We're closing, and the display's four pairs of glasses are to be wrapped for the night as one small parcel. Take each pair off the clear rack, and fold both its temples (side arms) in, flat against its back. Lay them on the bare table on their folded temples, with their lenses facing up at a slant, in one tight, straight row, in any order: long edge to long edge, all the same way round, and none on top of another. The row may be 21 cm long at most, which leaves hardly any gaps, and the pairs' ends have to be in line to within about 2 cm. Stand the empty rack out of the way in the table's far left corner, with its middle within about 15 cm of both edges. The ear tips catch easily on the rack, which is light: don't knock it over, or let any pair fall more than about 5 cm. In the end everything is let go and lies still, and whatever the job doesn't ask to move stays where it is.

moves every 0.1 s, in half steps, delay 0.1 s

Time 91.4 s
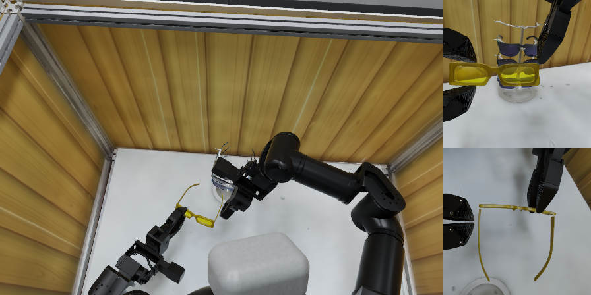C563 R500769326459589481532534589000e592694309 L470771330551542575483590461034e421729200

R489518506 L510486496
R483512507e485480508 L517494491
R479506505e482472511 L520500489
R479500509 L524502486
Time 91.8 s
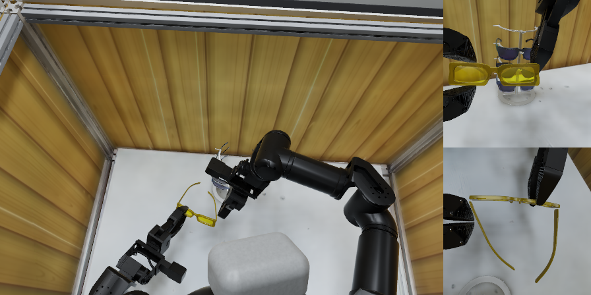C563 R497772327462590480532533589000e587692311 L472769330551542575482590461034e422729199

R481502507 L522502488
R476500504 L523502490
R476500504 L523502490
R479496509503502506500e495484505 L520506487
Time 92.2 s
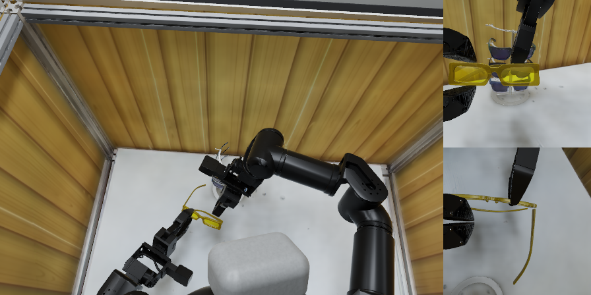C563 R493772329463591480532533589000e583689312 L476769328551542575482590461034e424729197

R482494513504504510500e508486501 L520510485e496490490
R492496515503504508500 L518510485e494488491
R488496514504502510500 L520512483
R484494513504502510500 L520510483
